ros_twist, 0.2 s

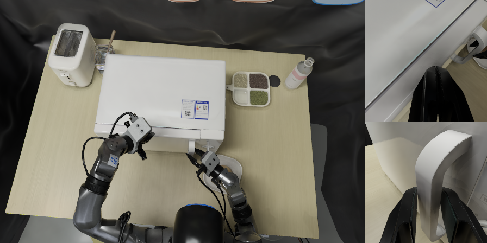R 295 32 166, 56 81 -18, 82 -57 -1, 22. L 315 162 283, 50 -55 -67, -74 -68 1, 0. Camera 76 56 1138, 32 1 -95, 8 -100 1

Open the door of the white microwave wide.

right_twist: {linear: {x: -0.009, y: 0.003, z: -0.001}, angular: {x: -0.01, y: -0.01, z: 0.02}}
right_gripper: {position: 0.000}
left_twist: {linear: {x: 0.000, y: 0.000, z: 0.000}, angular: {x: 0.00, y: 0.00, z: 0.00}}
left_gripper: {position: 0.000}
